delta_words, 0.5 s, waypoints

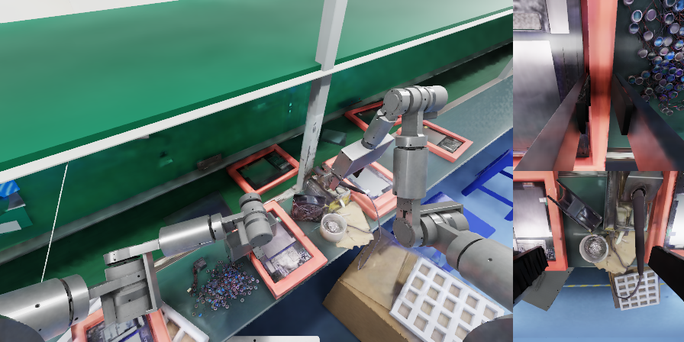R 284 576 516, -8 99 12, 84 0 54, 96. L -10 800 371, 1 100 0, -84 1 -54, 18. Base. Camera 842, 0 72 69, 100 -1 0

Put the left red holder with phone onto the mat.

L left 2 down 13 away 2 tipleft 1 open 14
